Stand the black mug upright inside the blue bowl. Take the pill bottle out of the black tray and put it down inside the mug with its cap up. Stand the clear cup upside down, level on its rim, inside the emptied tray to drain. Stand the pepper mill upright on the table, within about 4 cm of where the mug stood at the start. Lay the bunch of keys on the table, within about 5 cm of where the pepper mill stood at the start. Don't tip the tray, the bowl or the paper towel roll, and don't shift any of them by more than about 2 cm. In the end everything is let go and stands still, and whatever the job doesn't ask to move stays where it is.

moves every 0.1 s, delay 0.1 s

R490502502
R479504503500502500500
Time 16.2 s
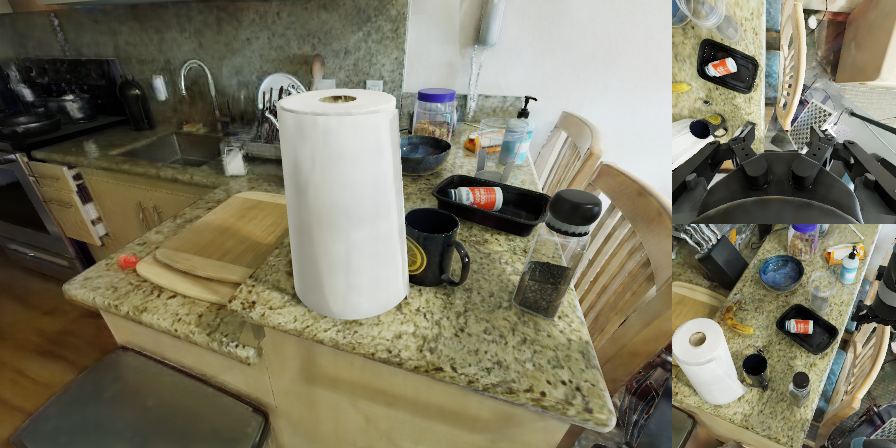C532 R614512350501600498595498469085

R460512506500510500500
R444519509500517500500
R427528512500529500485
R414535513501538500485
R405542514501546500485
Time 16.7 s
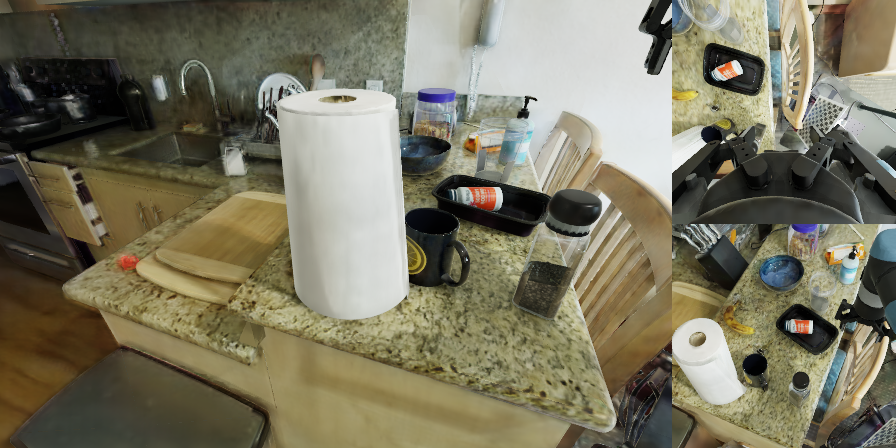C532 R600517353501600498589498454085

R399546515501551500490
R396550515501554500480
R394552515501556500485
R394554514501557500485
R394556514501557500485
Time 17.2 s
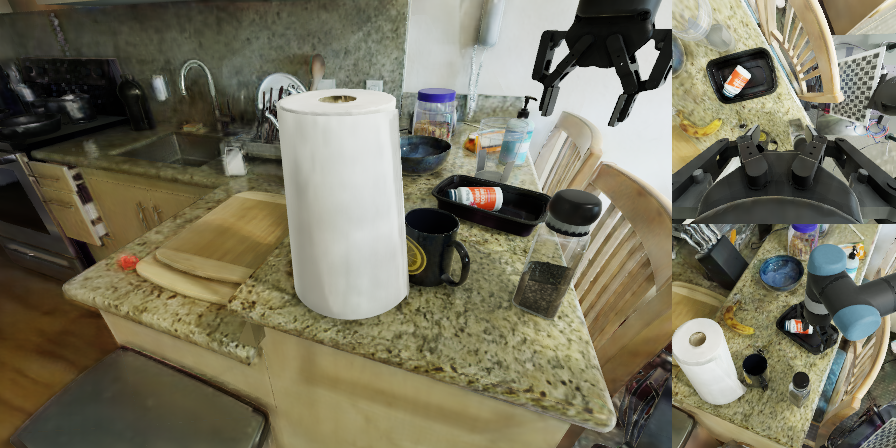C532 R569530357500600499551499414060

R399556513500555500480
R403556513500552500485
R416552511500542500485
R427548509500533500485
R445540506500521500495
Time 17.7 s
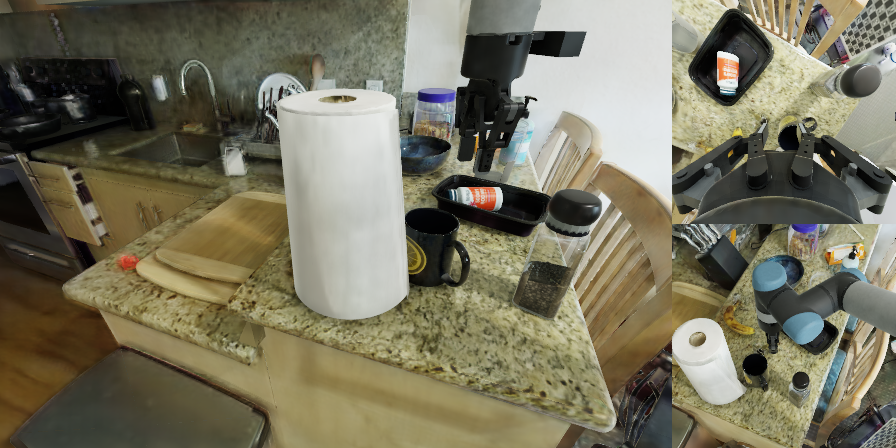C532 R541546361500600500501500400040

R460533504500513500500
R475523502500507500500
R485515501500504500500
R492509500
R496505499
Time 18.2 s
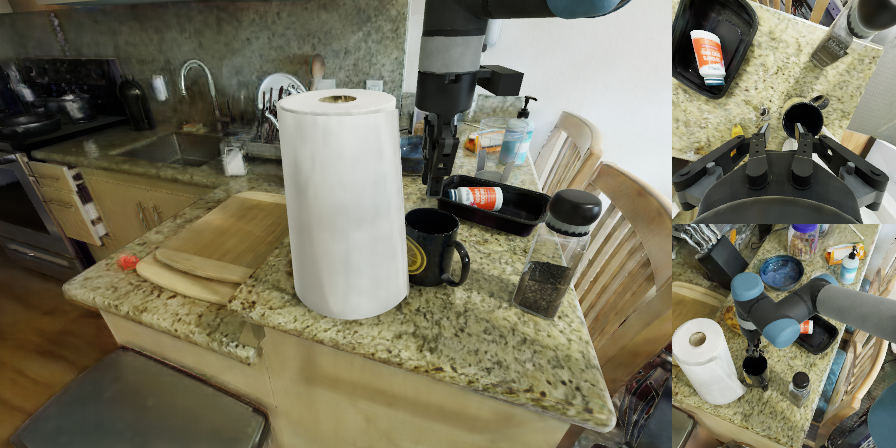C532 R531554362500600500490500401040

R498504499
R499503499
R500502499
hold
hold
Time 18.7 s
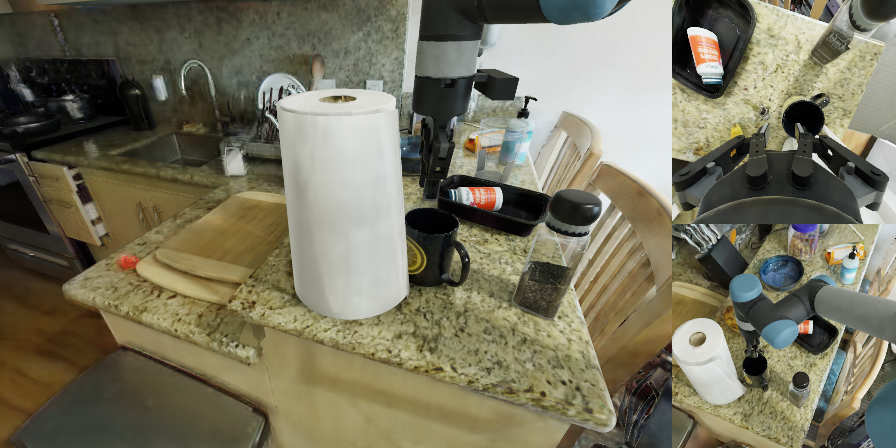C532 R531554362500600500489500401040

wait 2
R501510499
R502521499
R502532499
R502539499
R502538499
R502535500
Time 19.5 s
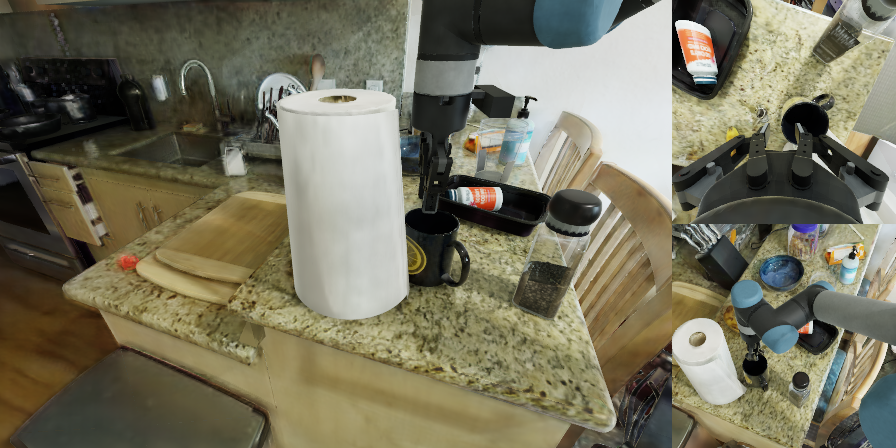C532 R531562362500600500489500401040

R502525500
R501516500
R501509500
R501505500
R501503500500499499460
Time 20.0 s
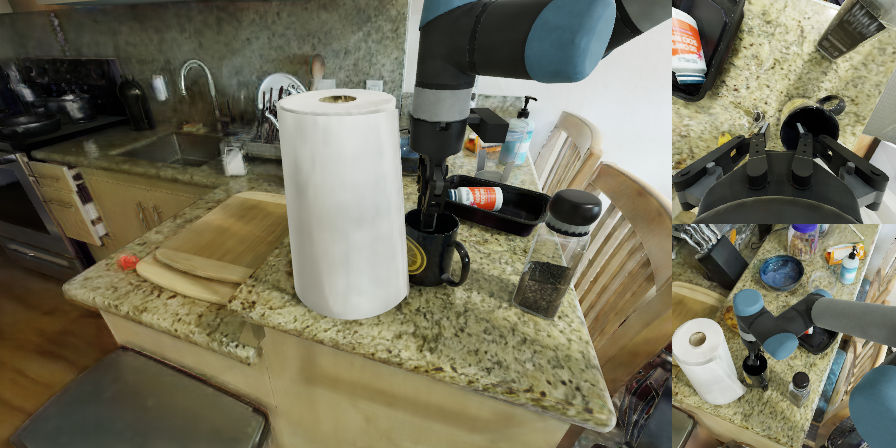C532 R531567362500600500489500401040

R501501500500499499460
R501501500500499499460
hold
R501500500500500500470
R500499500500500500485
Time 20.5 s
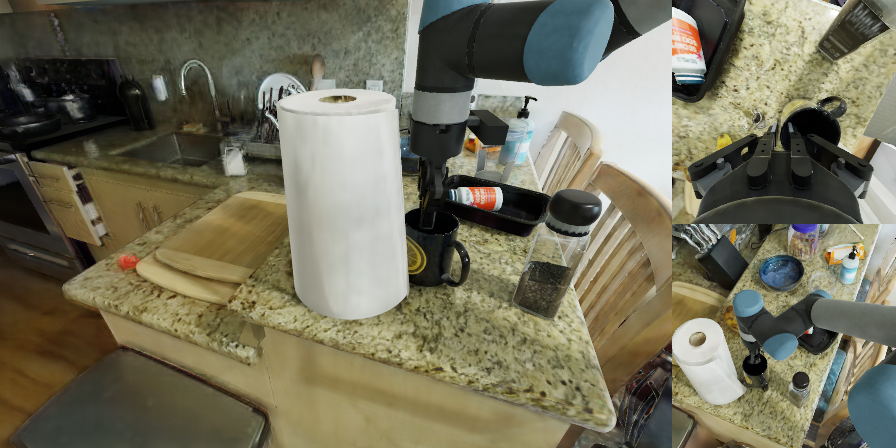C532 R532568362500600500490500400006

R500499500500500500494
R500499500500500500494
R500490500500500500494
R500480501
R501471514500498500494
R502463528500495501494
R504460550500485501494
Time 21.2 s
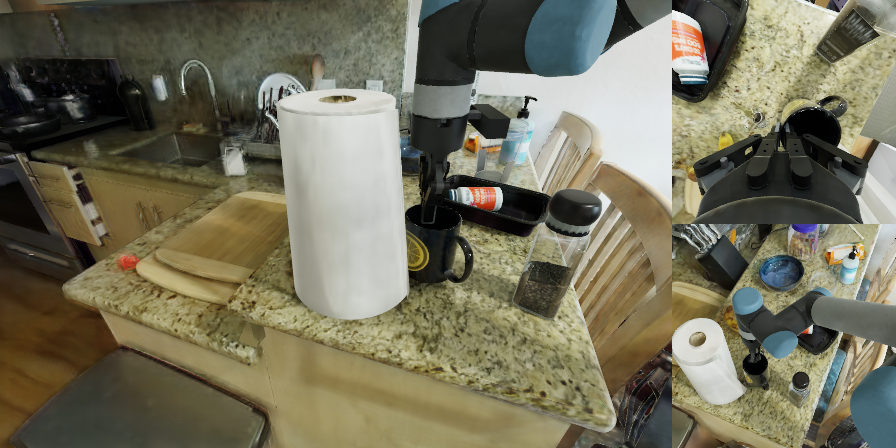C532 R532564363501600499491500400006

R506458568500475501494
R508460583500464501494
R509463592500456501494
R511467598500451501494
R511471601500449501494
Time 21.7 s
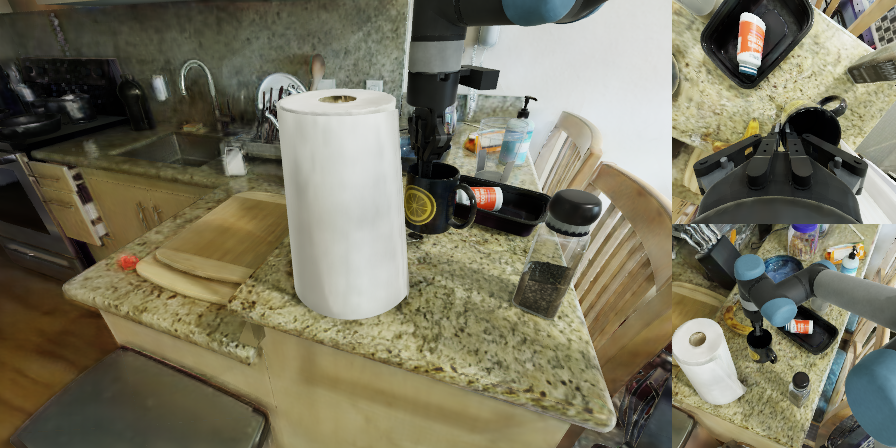C532 R533552388500600499529499404006

R512474603501447501494
R512477604501447500494
R512481604501447500494
R513483605500447500494
R513487605500447500494
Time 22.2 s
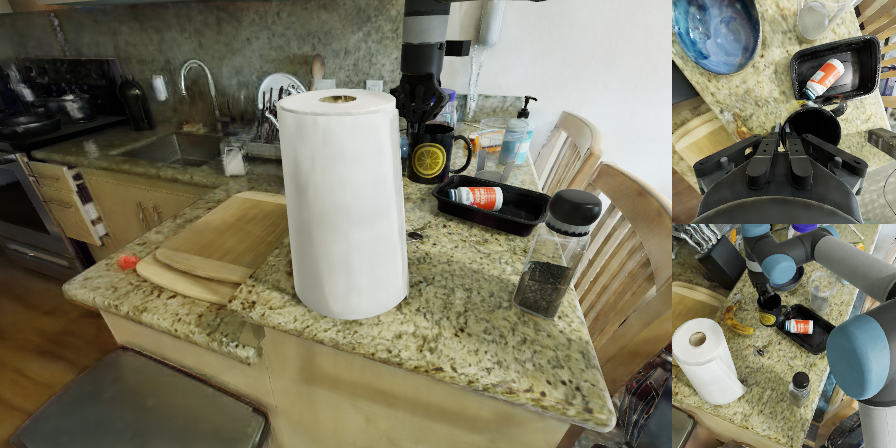C532 R535546415500600500572499430006

R513490606500446500494
R513496606500446501494
R513501605500446501494
R513513601500452501494
R513523596500457500494
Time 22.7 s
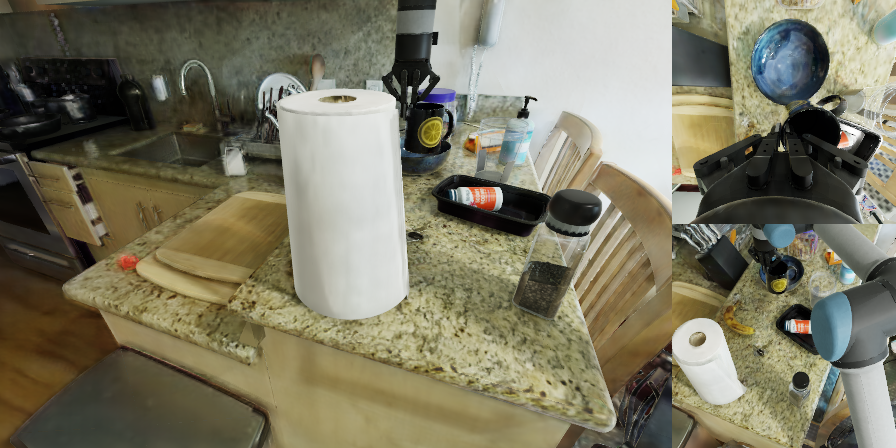C532 R537545449500600499599500484006

R511537574500469500494
R509547555501479500494
R507547534501488500494
R505544520501494500494
R504536511
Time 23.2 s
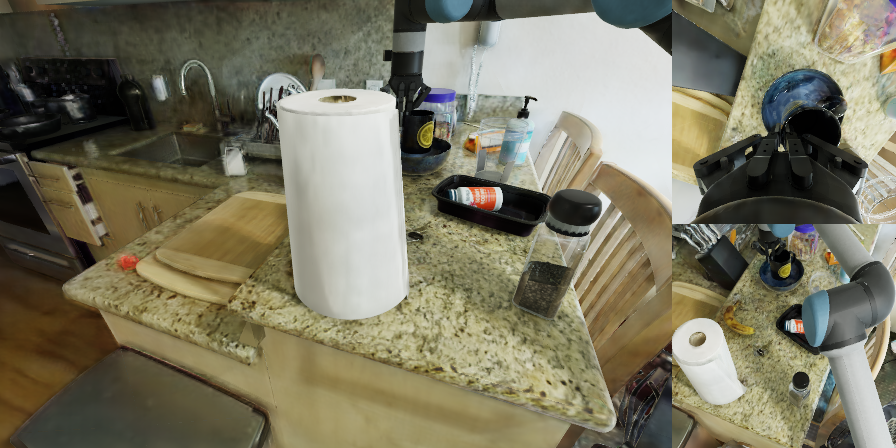C532 R539556464500600499600500506006

R503530507
R503523504
R503518503
R503512502
R503508502
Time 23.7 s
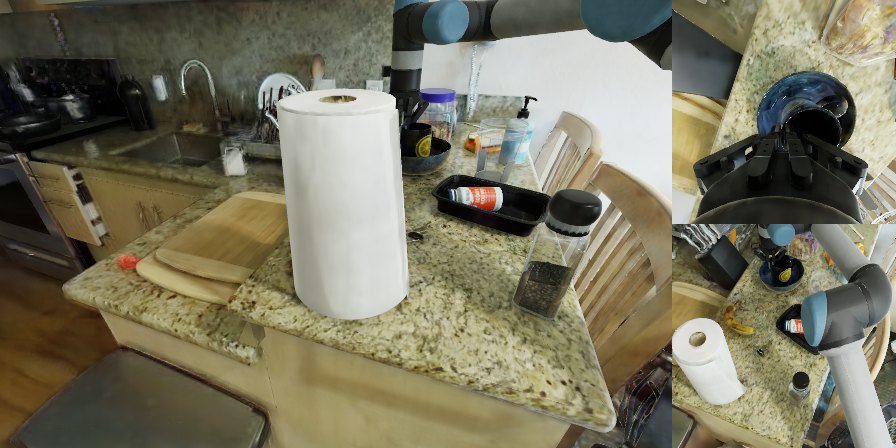C532 R539564465500600500600500507006

R503505502
R503503502
R503502502
R503502502
R502501502
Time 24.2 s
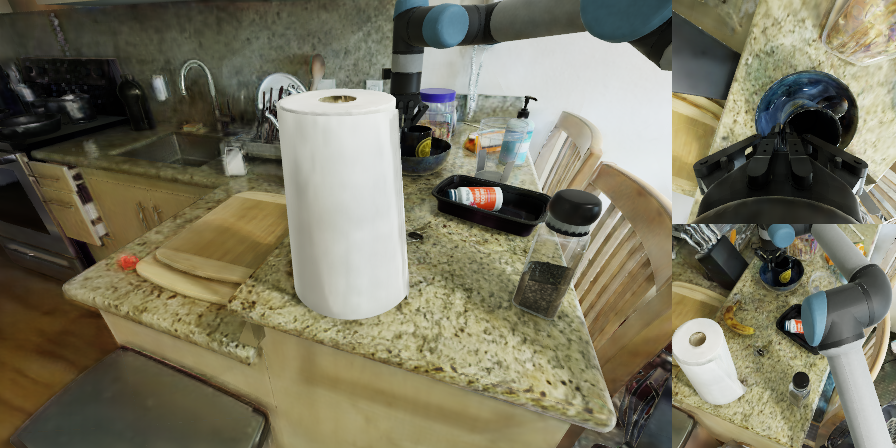C532 R539565465500600500600500507006

hold
hold
hold
hold
R499500500500500500524
R499499500500500500524
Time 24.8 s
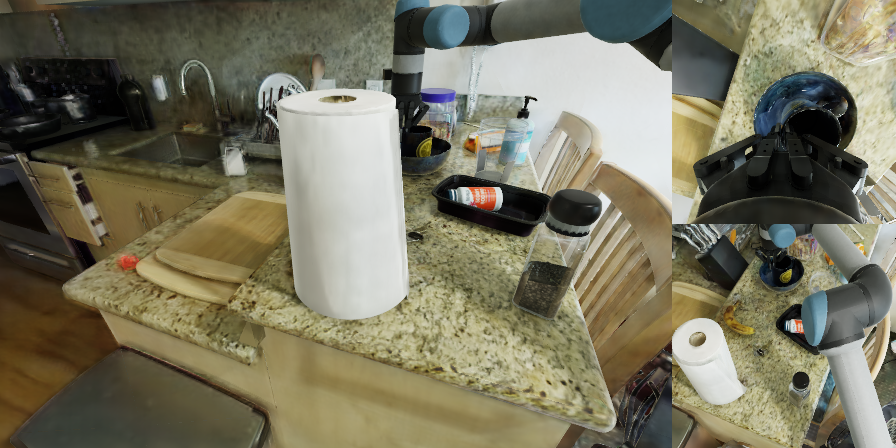C532 R540565465500600500600500507006

R500489500500500500524
R500478500499500500524
R501464494499498500517
R502453489499496500500
R507455471496484498500
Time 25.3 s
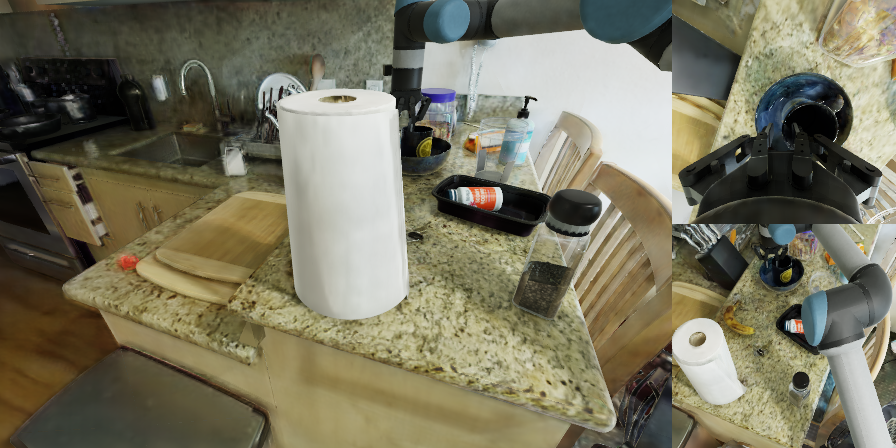C532 R540560465501600499600499508030

R511459454494472497500
R516472435491458495514
R518484421488448493514
R520496412486441492514
R521504407485437492514
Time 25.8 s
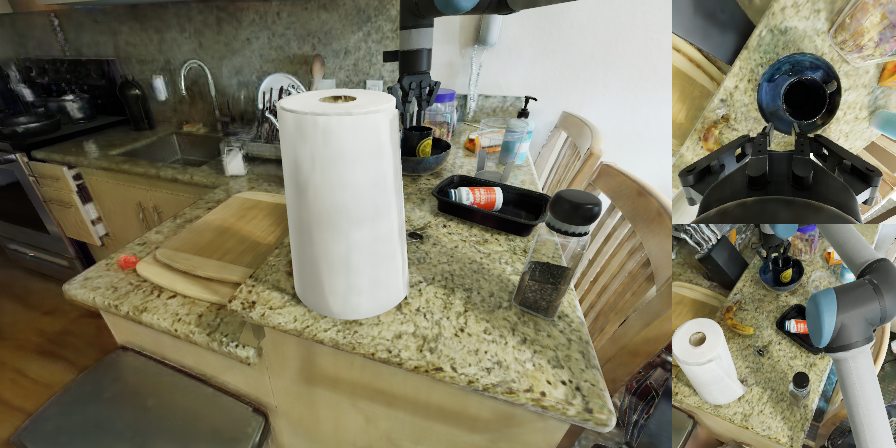C532 R545552449507599492590497543039

R522511406484436492500
R522516406484435492500
R521520410485437492513
R521523414486439492513
R519524423488447493513
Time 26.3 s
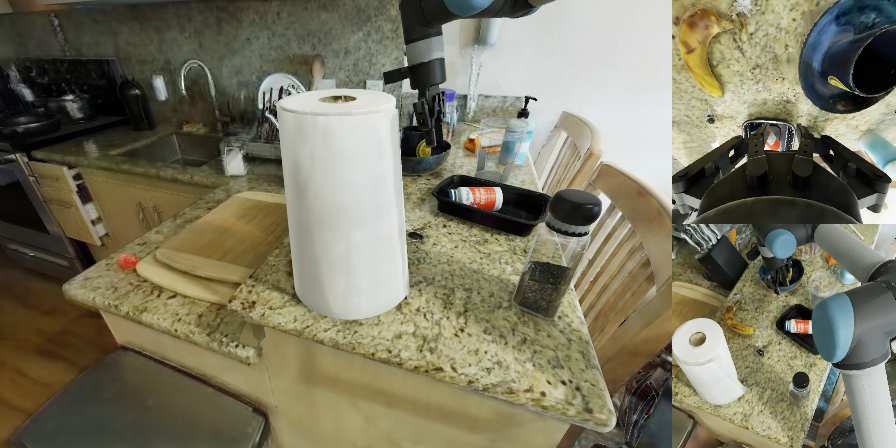C532 R552557423524596487544502590044

R517525431490456494513
R513523446493469496505
R509521459495480498500
R505514473497488499500
R503508483499494500500
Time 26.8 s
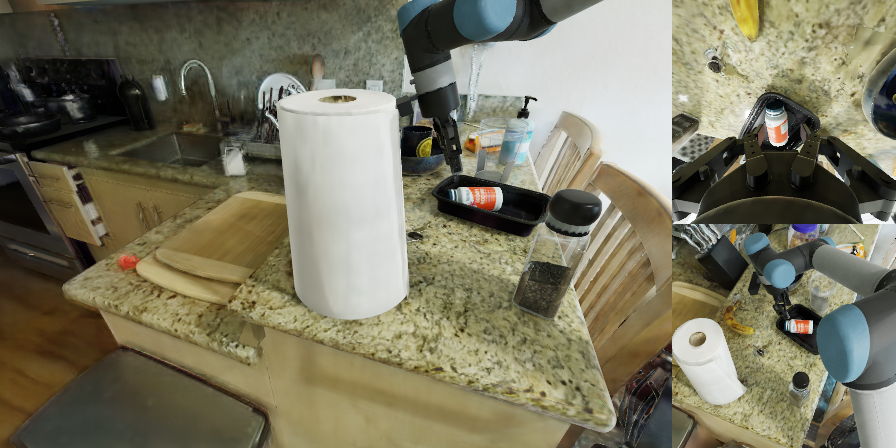C532 R557565406533594489510509599057

R501503490500497500500
R499500494
R499499495
R498498496
R498498497
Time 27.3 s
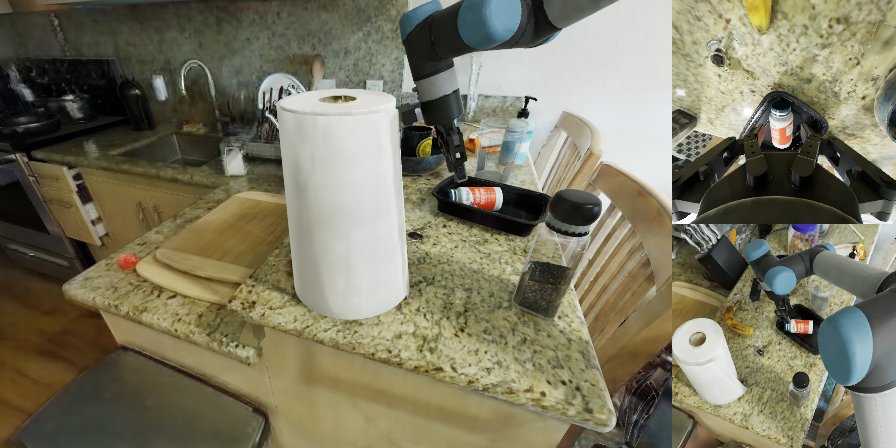C532 R558566404534594489507509599057

R499498498
hold
hold
hold
hold
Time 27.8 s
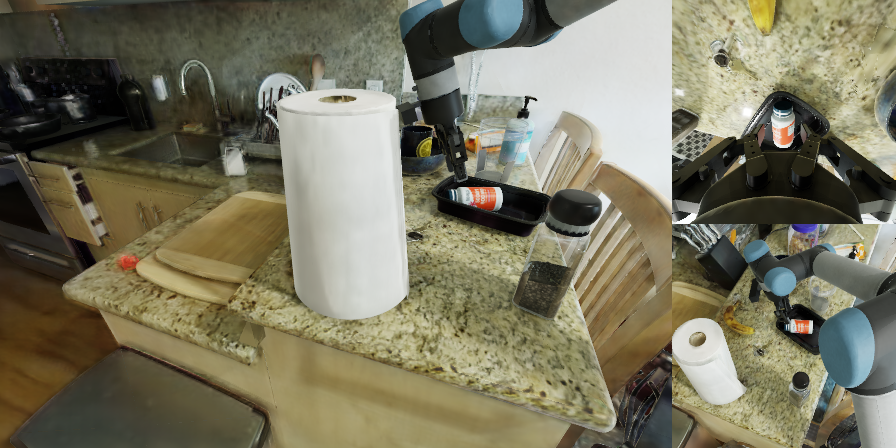C532 R558566403533594490507508599057

hold
R501512499
R503523498
R504533497
R504541496
R504539496
R504536496
R504527497
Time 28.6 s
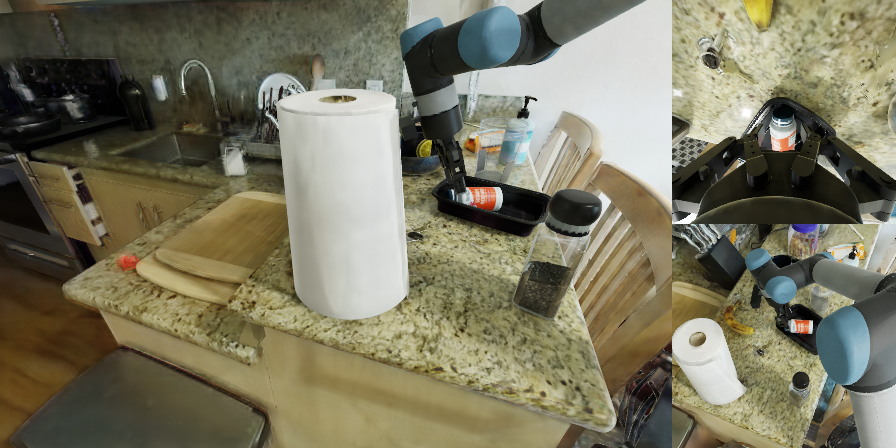C532 R558575402533594490507508599057

R503518498
R503512499
R503508500
R502506500
R502505500
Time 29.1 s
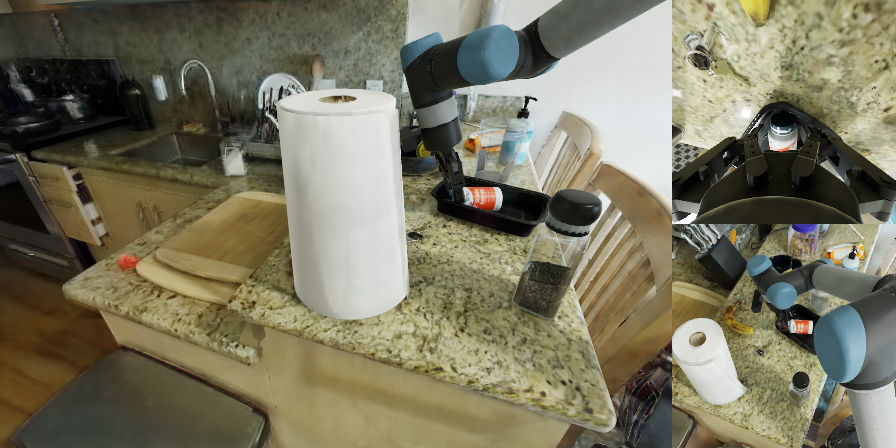C532 R559578402533594490507508599057

R502504500
R502503500
R501501500499501500460
R501500500500501500460
R500499500500501500460
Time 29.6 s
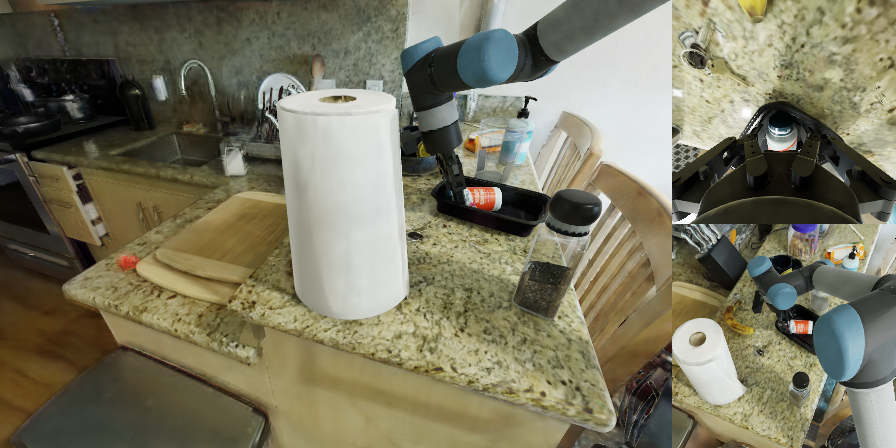C532 R559580402534594489507509599057

hold
R499498500500500500460
R499499500500500500460
R499499501500500500460
hold
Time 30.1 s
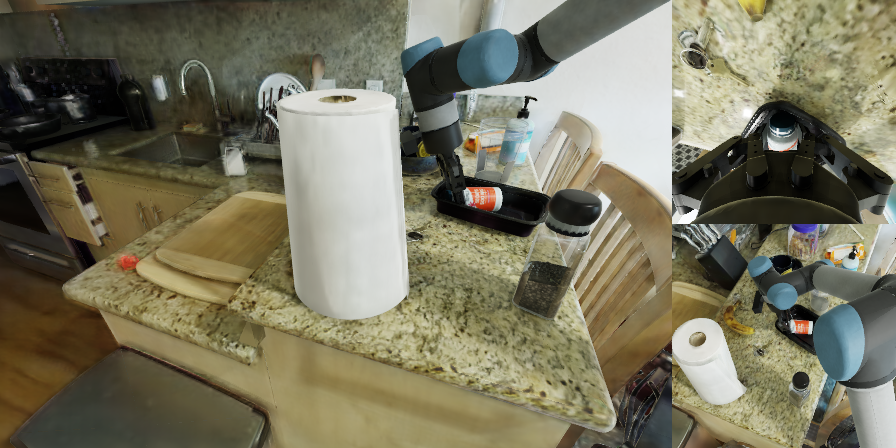C532 R559579402534594489508509599046

hold
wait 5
R502491499
R503481499
R503471501
R502462503
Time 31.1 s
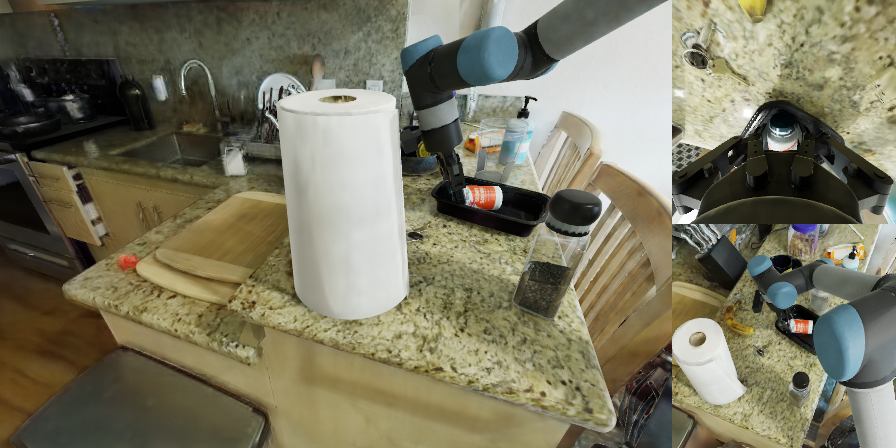C532 R559577402534593489508509599046

R495455513508507503490
R488450522514513506490
R482448531524522511490
R479447537532530514490
R478447542539536517490
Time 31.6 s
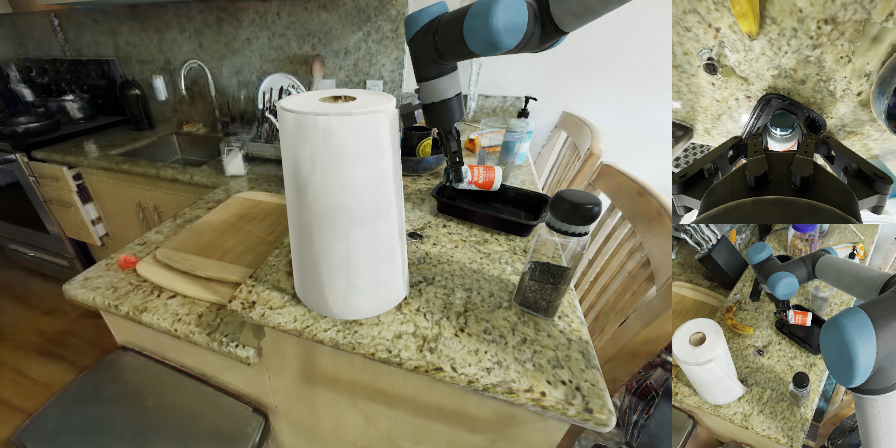C532 R556565407528596497520497598046

R479448544542540519490
R481449546544542520490
R482450546545542521490
R485451548545542521490
R487452549545542521490
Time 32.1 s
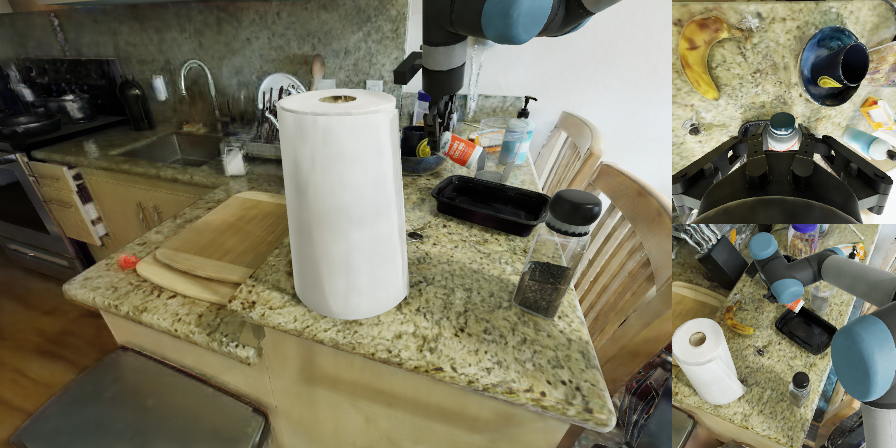C532 R550551421514594532561466572046

R490453550545542521490
R493454551545543521490
R497458553545543520490
R500461554545543520490
R503465556546543520490
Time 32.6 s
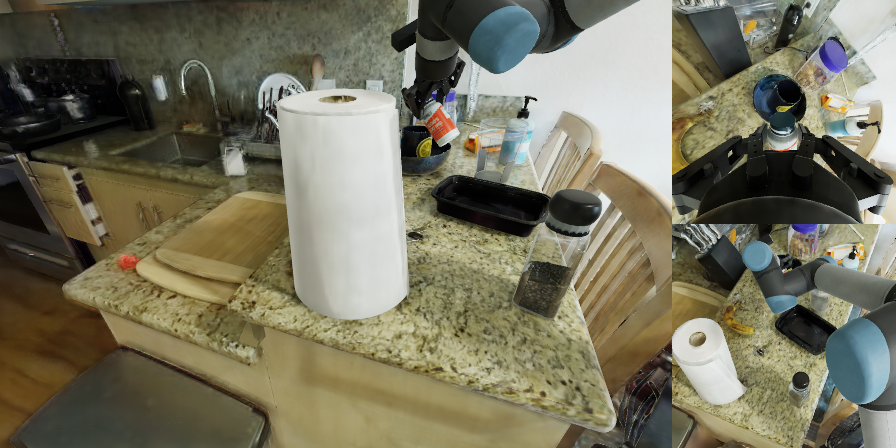C532 R547537437518574565590461519046

R505468557546542520490
R507475557544540520490
R508481556542539519490
R507493553536533516490
R506504551530528514490
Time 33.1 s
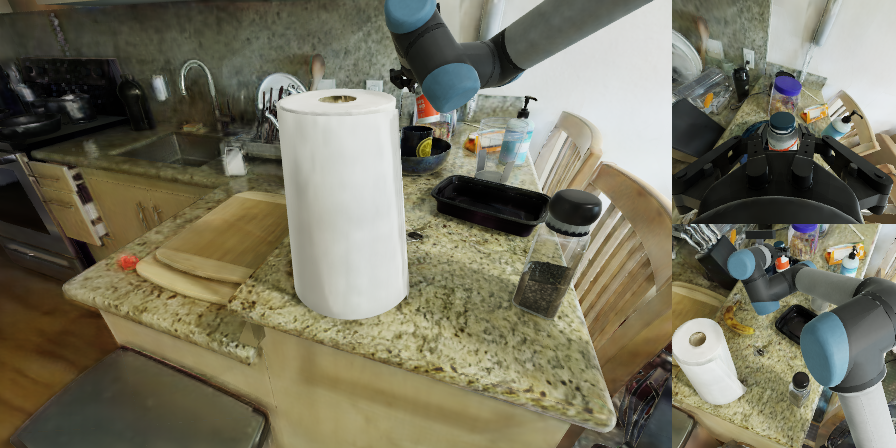C532 R549529456537546581593484466046

R504511541521519509490
R502516531514513506490
R501513520508507504490
R501509512505504502490
R501505507503502501490
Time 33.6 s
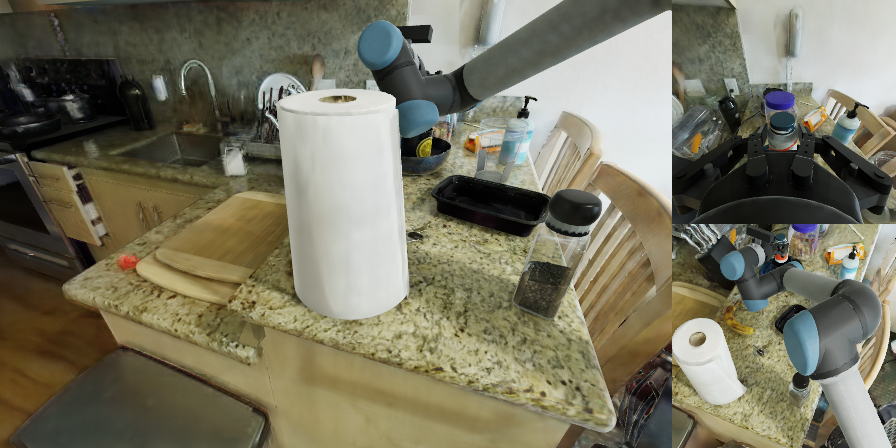C532 R549533466547535581586499450046

R501502504
R502501502
R502500501
R502500501
hold
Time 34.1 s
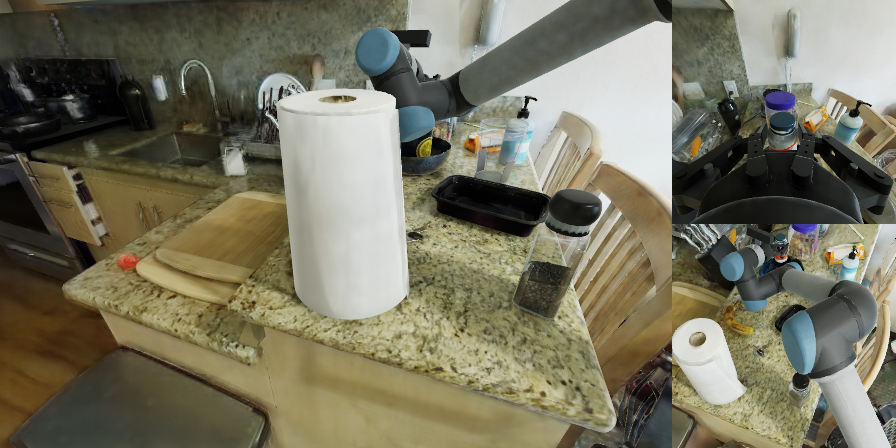C532 R549534467548534581586500449046

hold
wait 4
R500506502
R501512505
R501523505
R501532504
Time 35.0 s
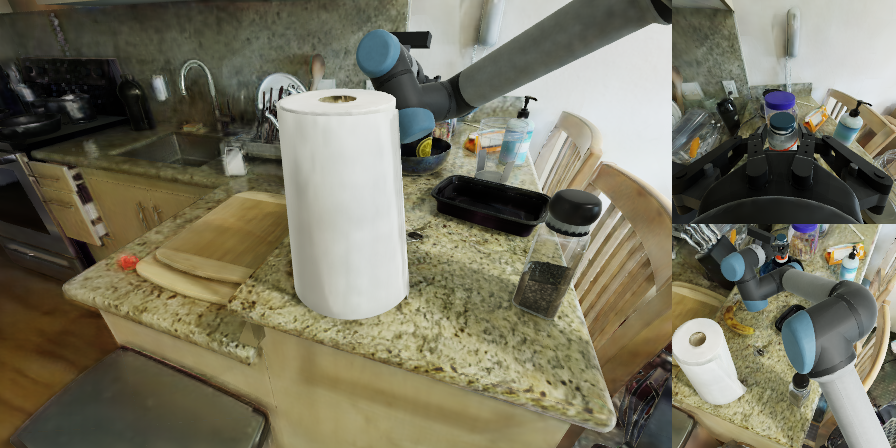C532 R549535467548534581586500449046

R501541503
R500546501
R500545501
R500543500
R500535500
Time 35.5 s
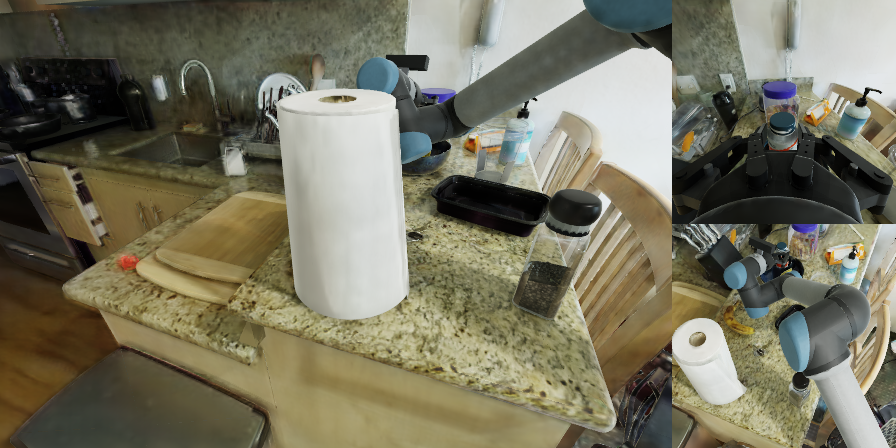C532 R550548468548534581586500449046

R500528500
R500522500
R500518500
R500512500
R499508500
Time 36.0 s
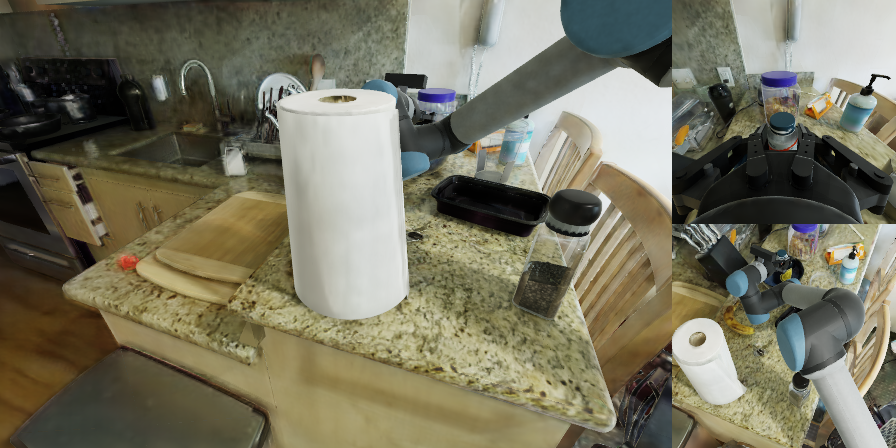C532 R550555468548534581586500449046

R499505500
R499503501
R499501500
R499501500
hold
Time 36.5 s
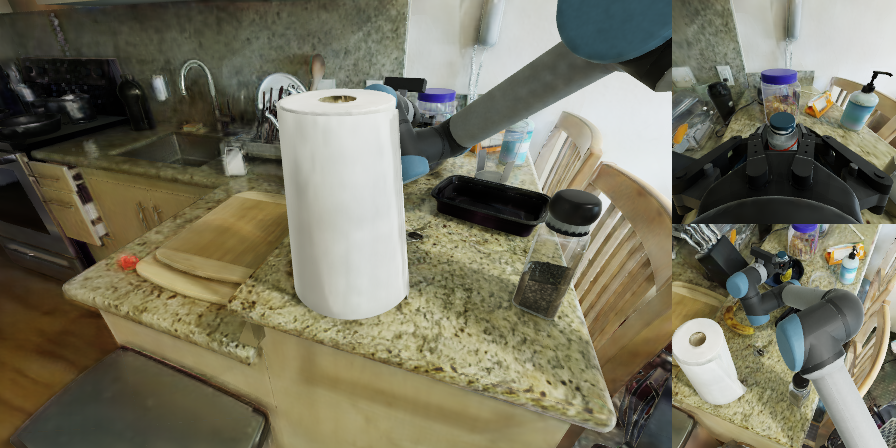C532 R550556468548534581586500449046

hold
R500500500500500500514
R500500500500500500514
R500499500500500500514
R500499500500500500514
R497491496500500500513
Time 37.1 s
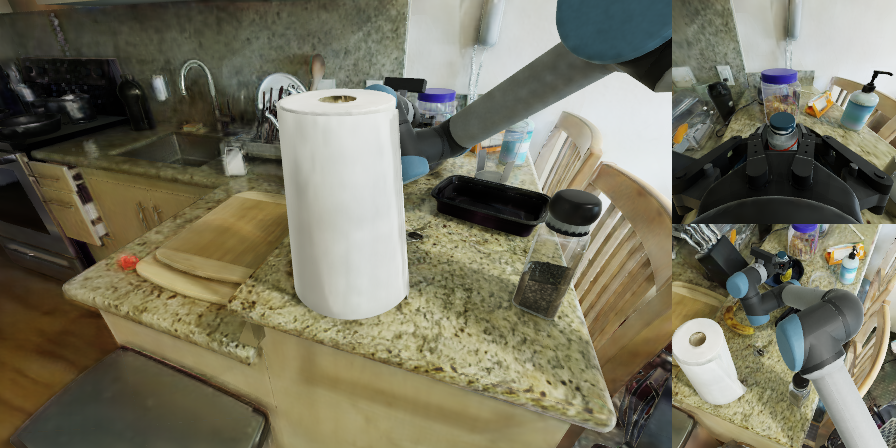C532 R550556468548534581586500449060

R495483492
R496477484499500501500
R498473478498501501500
R505476461493504505500
R511480445488508509500
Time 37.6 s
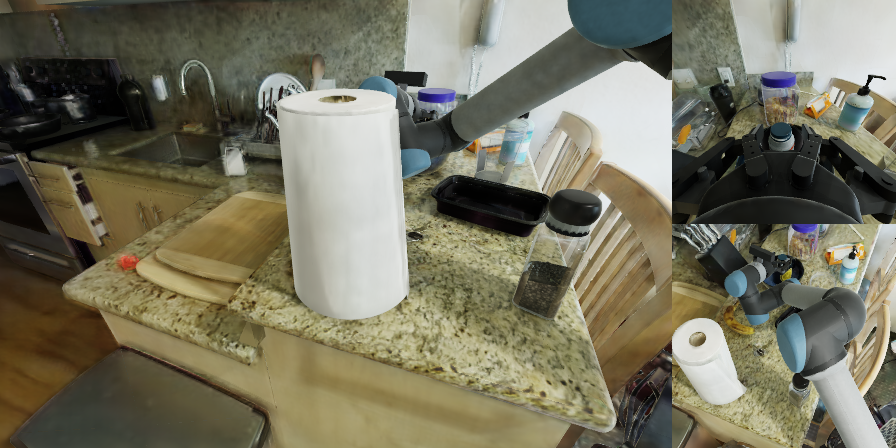C532 R550551463548537580585500448060

R520487424484513512513
R528494407483517513513
R535502396488521508513
R541508389494523503513
R546517396503523495516
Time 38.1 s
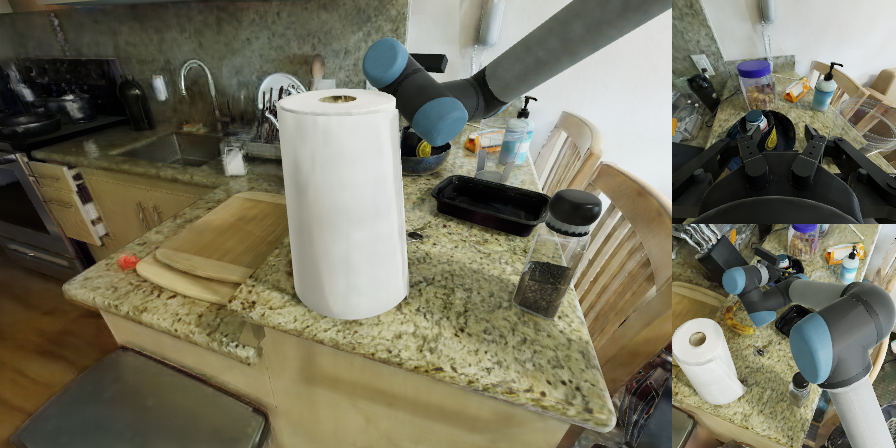C532 R558550438557552564575500433073

R549524405510522488512
R547532432511516487512
R544537457510511488512
R535534479507506492500
R527531493504503495500
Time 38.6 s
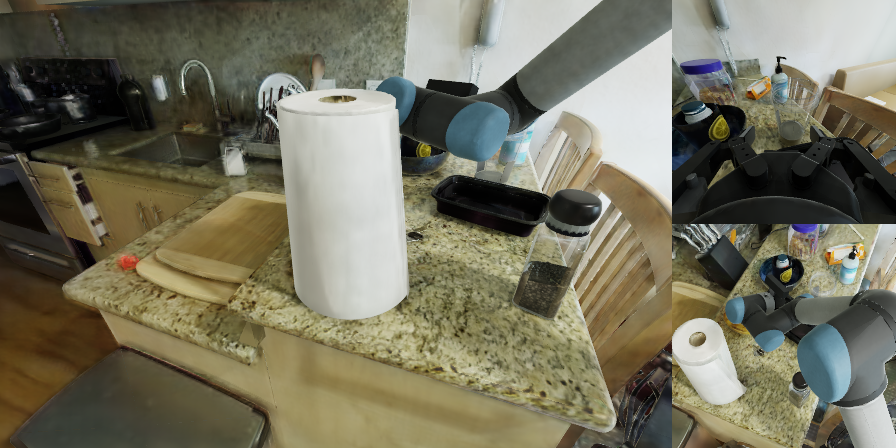C532 R572559419571539558563500422084

R519522498502502497500
R512514500
R507508500
R505505500
R503503499
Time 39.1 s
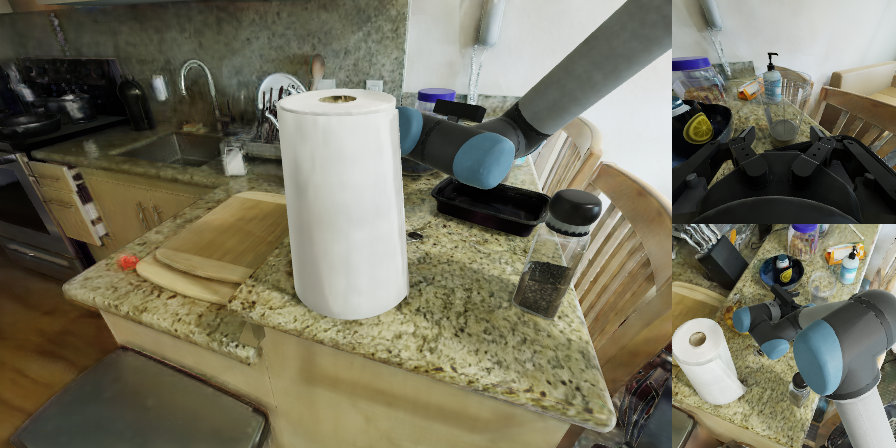C532 R575563420573537557562501421084

R503502499
R502501499
R502501499
hold
hold
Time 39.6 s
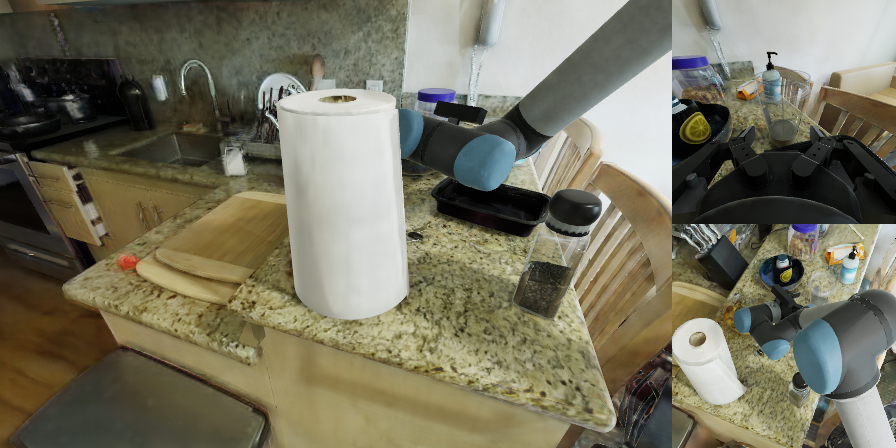C532 R576564419573537557562500421084

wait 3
R506506506
R514512512
R523521519
R530527525
R533528526
R533528525
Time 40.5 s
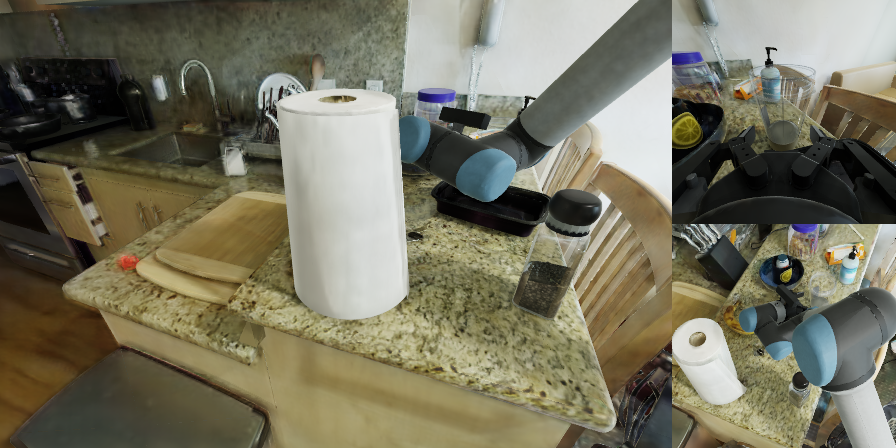C532 R581569424573537557562500421084

R528524521
R523520518
R515513512
R509508508
R504504505
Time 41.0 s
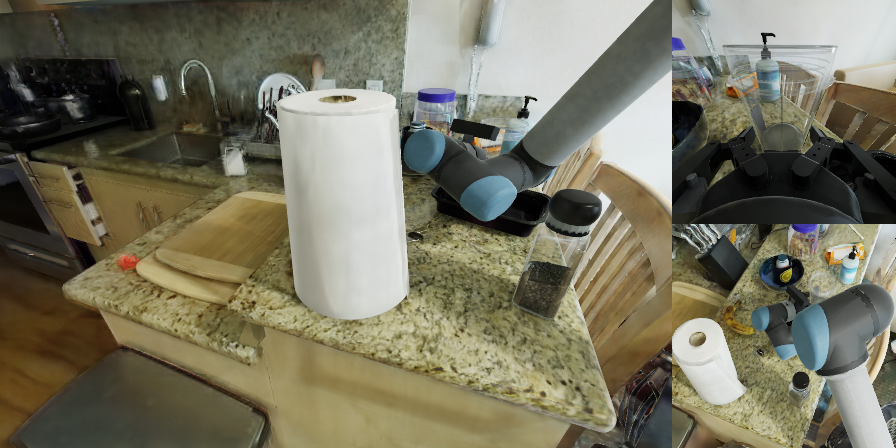C532 R589575429573537557562500421084

R502502503
R500501502
R500500502
R499499502500499501460
R499499501500499501460
